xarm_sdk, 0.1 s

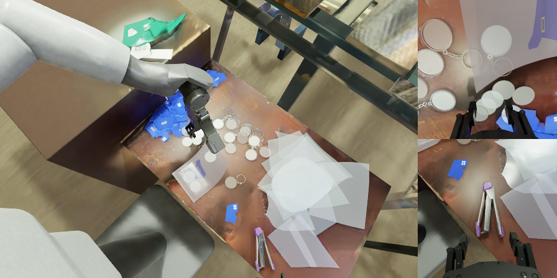R 270 -347 76, 45 55 -71, 78 -63 1, 63. L 465 102 30, -1 -5 -100, -96 27 -1, 43. Camera 272 -121 773, 24 23 -94, 68 -73 0
right.set_servo_cartesian([270.5, -347.4, 76.1, 179.6, -45.1, 51.3])
right.set_gripper_position(744)
left.set_servo_cartesian([464.8, 102.1, 29.7, -179.6, -2.9, -105.7])
left.set_gripper_position(510)

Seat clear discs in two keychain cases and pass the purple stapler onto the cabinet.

right.set_servo_cartesian([270.5, -347.4, 76.1, 179.6, -45.0, 51.4])
right.set_gripper_position(755)
left.set_servo_cartesian([463.8, 102.0, 27.9, -179.8, -3.1, -105.2])
left.set_gripper_position(514)
